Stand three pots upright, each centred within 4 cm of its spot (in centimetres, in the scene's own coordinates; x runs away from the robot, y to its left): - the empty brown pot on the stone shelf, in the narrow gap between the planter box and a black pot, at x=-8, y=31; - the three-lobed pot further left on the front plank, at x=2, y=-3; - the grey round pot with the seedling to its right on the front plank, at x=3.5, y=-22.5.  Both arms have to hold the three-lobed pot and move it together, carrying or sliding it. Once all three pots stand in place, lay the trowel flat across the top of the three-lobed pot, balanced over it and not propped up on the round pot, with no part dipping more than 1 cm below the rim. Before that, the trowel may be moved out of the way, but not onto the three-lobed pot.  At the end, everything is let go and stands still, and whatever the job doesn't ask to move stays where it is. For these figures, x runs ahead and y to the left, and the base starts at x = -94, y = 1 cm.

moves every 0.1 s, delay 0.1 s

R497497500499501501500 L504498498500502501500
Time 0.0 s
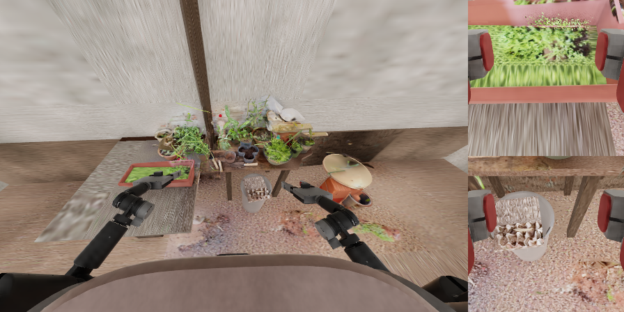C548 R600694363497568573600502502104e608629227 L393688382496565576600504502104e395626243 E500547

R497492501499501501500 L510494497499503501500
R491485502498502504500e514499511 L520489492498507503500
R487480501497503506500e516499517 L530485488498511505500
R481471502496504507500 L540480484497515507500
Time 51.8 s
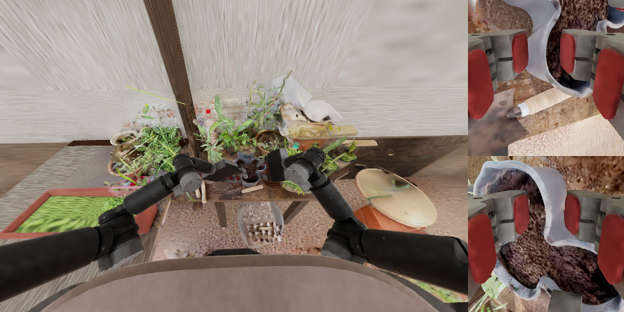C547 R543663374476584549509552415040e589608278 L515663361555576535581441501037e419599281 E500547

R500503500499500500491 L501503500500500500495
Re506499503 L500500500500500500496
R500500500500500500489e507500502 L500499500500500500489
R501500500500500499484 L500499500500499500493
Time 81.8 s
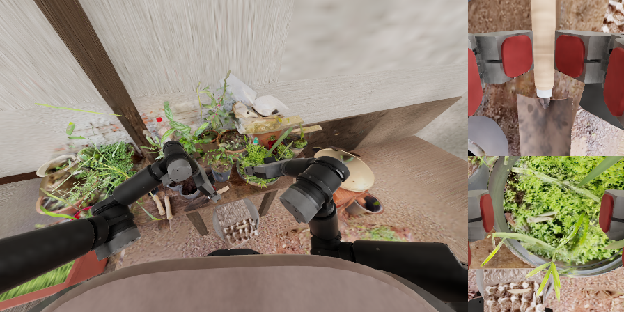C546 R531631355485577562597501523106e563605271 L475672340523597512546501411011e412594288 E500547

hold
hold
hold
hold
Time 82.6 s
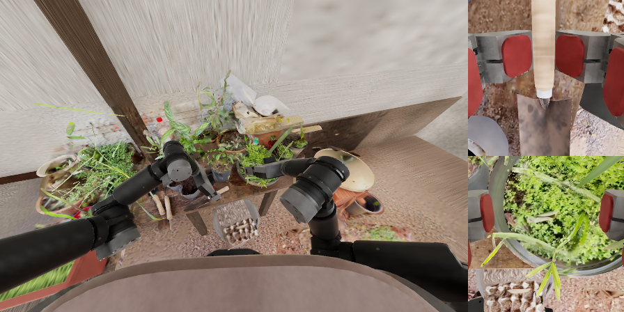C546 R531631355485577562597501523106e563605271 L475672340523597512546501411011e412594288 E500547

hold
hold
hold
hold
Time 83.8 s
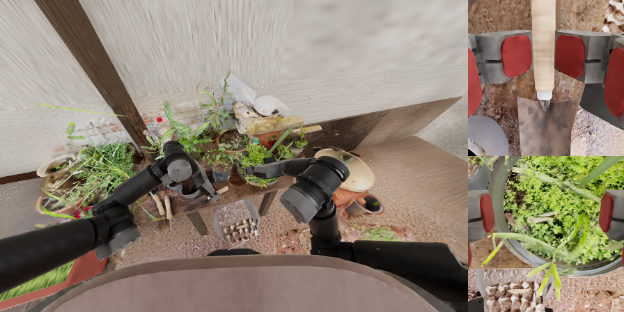C546 R531631355485577562597501523106e563605271 L475672340523597513546501411011e412594288 E500547

hold
hold
hold
hold
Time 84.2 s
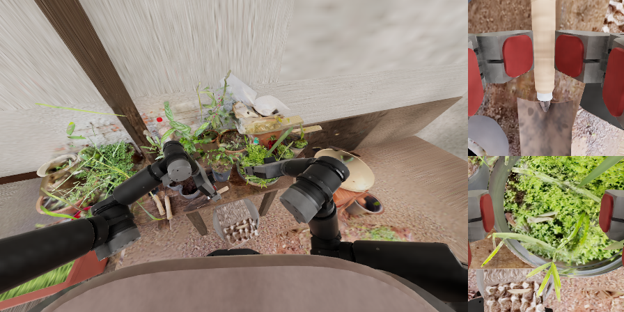C546 R531631355485577562597501523106e563605271 L475672340523597513546501411011e412594288 E500547

hold
hold
hold
L501497498
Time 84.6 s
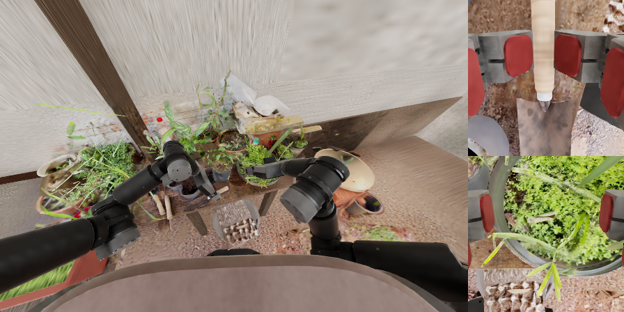C546 R531631355485577562597501523106e563605271 L475672340523597513546501411011e412594288 E500547

L503494496
L505489494
L505485491
L504474490
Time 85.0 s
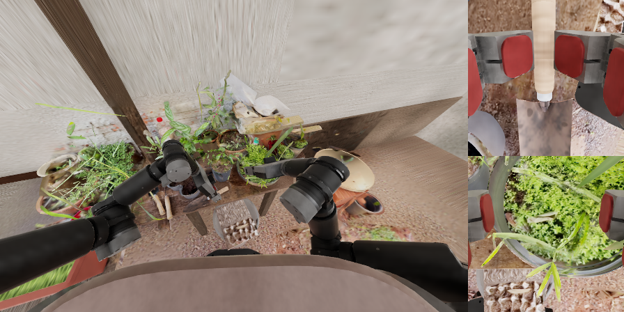C546 R531631355485577562597501523106e563605271 L476670338522597512546501411009e413594288 E500547

L503466490
L494461496
L485459501
L471474512501501500500
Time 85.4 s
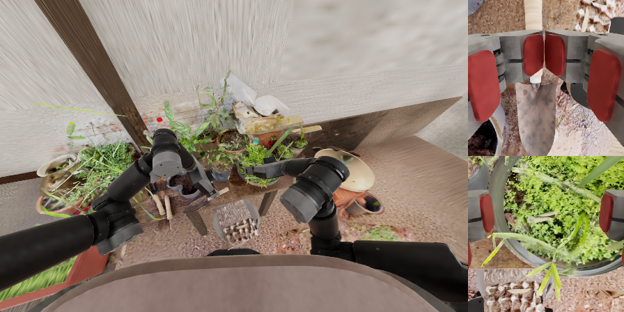C546 R531631355485577562597501523106e563605271 L475655335522597512545501411010e413590290 E500547

L459489521502503501500
L453497523503502501500
L453499524503502501500
L456502526503503502500
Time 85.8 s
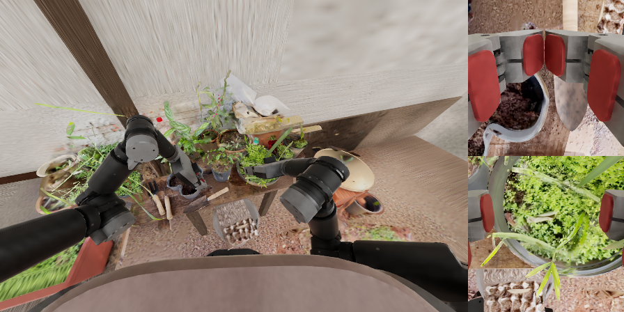C546 R531631355485577562597501523106e563605271 L458650342522597514542504409010e404587293 E500547

L459502530503503502500
L467503532504505502500
L473504532506506502500
L482504523504504502500
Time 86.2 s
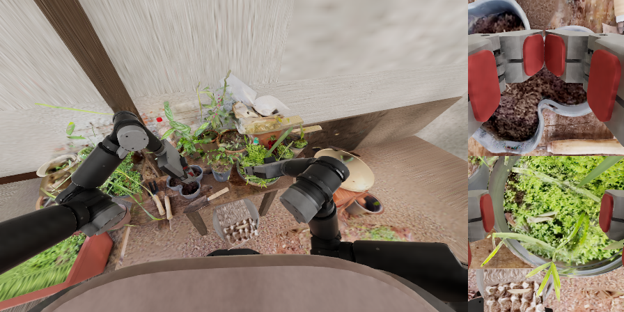C546 R531631355485577562597501523106e563605271 L442652354520596518535510407010e394584293 E500547

L488503514502502501500
L495501507
L499500502
hold
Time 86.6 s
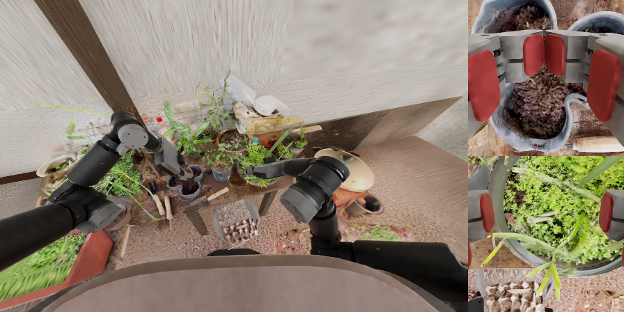C546 R531631355485577562597501523106e563605271 L438653359520596520532513406010e392583293 E500547

hold
hold
L502496498500499500540
L504492497500499500540
L510482493499499500540
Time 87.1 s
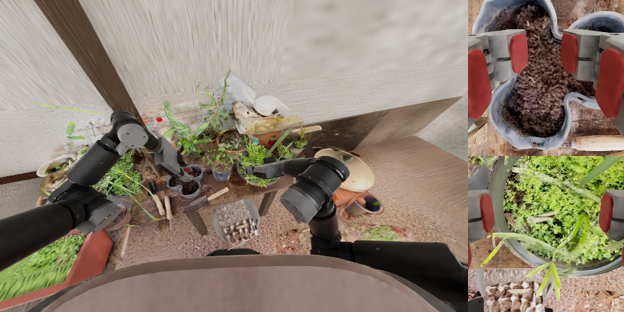C546 R531631355485577562597501523106e563605271 L438652359519596521533513406043e392582294 E500547

L515473489498498499540
L524466484498497499540
L530463479497497499522
L538476473496496498506
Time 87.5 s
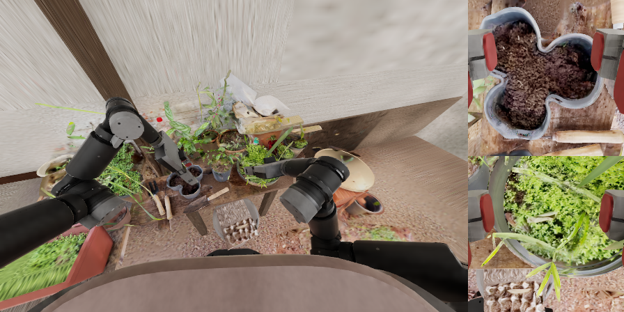C546 R531631355485577562597501523106e563605271 L446640354519596518537510408103e398578296 E500547

L543491469496494497500
L541513469496495498500
L536529473496496498500
L525534479497497499500
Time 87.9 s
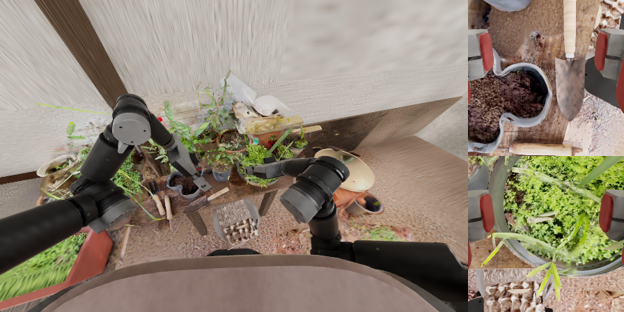C546 R531631355485577562597501523106e563605271 L463639342522597514544503410106e408579296 E500547

L518532485498498499500
L511523491
L506515494
L502507497
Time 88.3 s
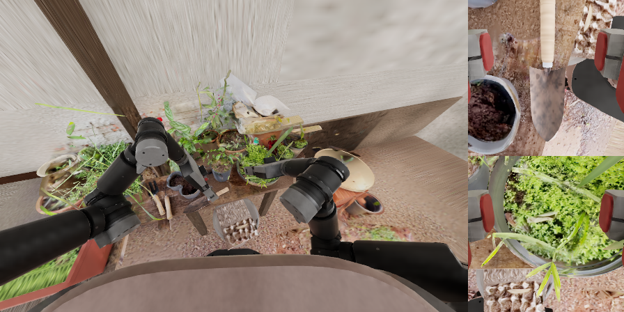C546 R531631355485577562597501523106e563605271 L469651336522597512547500412106e411587292 E500547

L500502499
hold
hold
L501505500499500500460
L502511500499500500460
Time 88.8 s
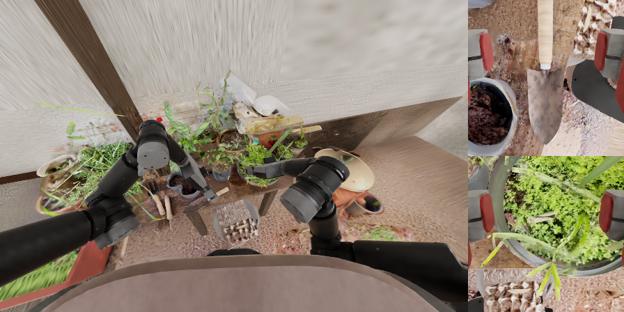C546 R531631355485577562597501523106e563605271 L470652336523597512547500412081e411588291 E500547

L502521500500500500484
L503530500500500500474
L502529500499500500515
L501524500
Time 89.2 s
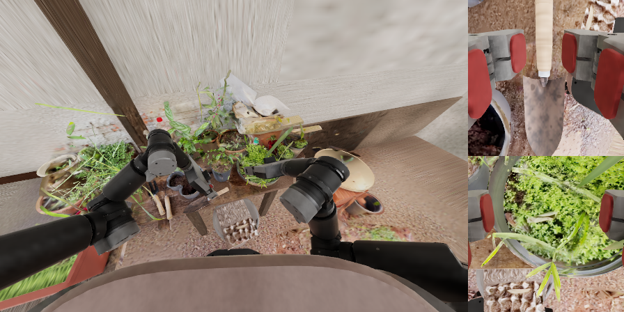C546 R531631355485577562597501523106e563605271 L472661336523597512547499412040e410592289 E500547

L501520500
L502518500
L502515500
L501513500
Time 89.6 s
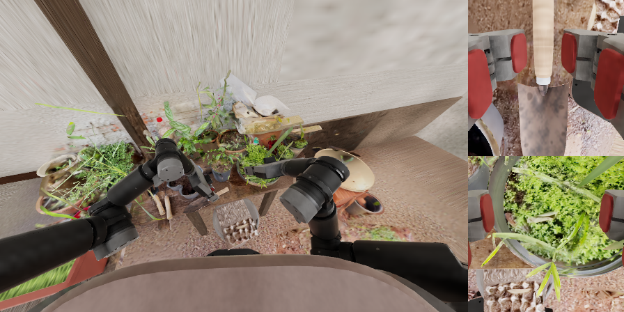C546 R531631355485577562597501523106e563605271 L473669337523597511547499412041e410595288 E500547

L500507500
L499502500e504503497
Le504502498
hold
